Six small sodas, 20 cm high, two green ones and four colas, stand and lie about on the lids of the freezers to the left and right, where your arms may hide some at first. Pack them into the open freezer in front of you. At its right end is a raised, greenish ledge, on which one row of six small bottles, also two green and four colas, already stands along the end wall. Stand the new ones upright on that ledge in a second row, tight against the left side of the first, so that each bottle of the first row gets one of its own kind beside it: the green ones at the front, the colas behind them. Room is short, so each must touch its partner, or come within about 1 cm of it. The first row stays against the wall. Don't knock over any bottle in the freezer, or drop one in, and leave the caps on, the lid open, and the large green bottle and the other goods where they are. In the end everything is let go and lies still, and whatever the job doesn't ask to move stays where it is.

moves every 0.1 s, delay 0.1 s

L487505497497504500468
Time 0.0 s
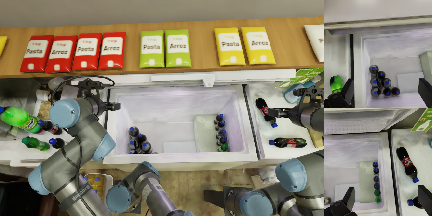C567 R618679322503587550600499496087 L438679332504588548600499493088

L473510493493508501468
L452518489488513502469
L442522486486516503483
L431526483484519504500
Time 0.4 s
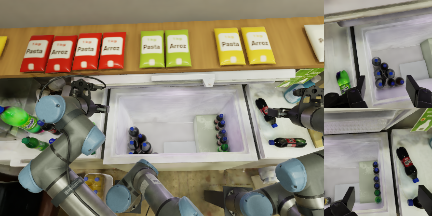C567 R618679322503587550600499496087 L426684330507592538598500482057

L427527482483520505500
L424528482482520506500
L424528482483520507500
L425529482483521509500
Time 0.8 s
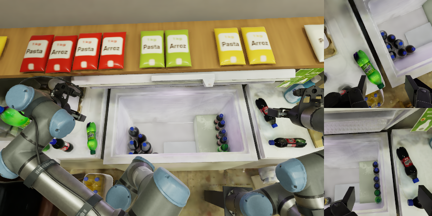C567 R618679322503587550600499496087 L400694323507599515591500458056

L424529483484521510500
L424530484484521512500
L423530484485521513500
L424531484485522514500
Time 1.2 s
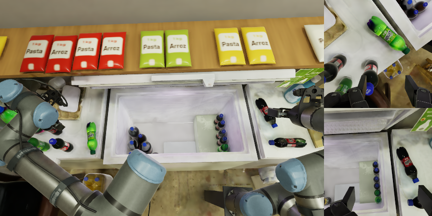C567 R618679322503587550600499496087 L372705317495600494576500435056

L424531484486521514500
L425531485487521515500
L426531486489520516500
L435528487491519515500
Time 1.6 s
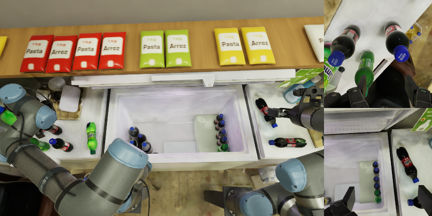C567 R618679322503587550600499496087 L344716312473594482556500417056

L442524489492516514500
L456518491494513511500
L465515493496510509500
L482508496498505504500
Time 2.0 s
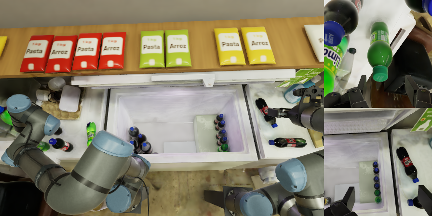C567 R618679322503587550600499496087 L324724308453586481538500408056

L492504499
hold
hold
hold
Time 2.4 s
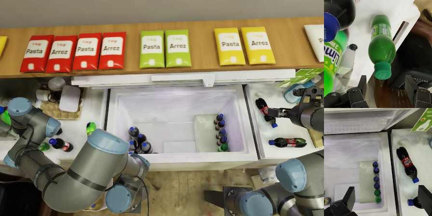C567 R618679322503587550600499496087 L320726307451585481536500407056

hold
L496505499
L493511499
L489517498
L488519498
L488518497
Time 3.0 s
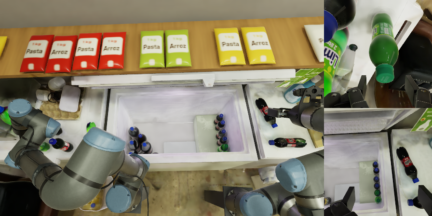C567 R618679322503587550600499496087 L318730307451585481536500407056

L490516496
L494512497500500500492
L496509498500500500492
L498505499500500500464
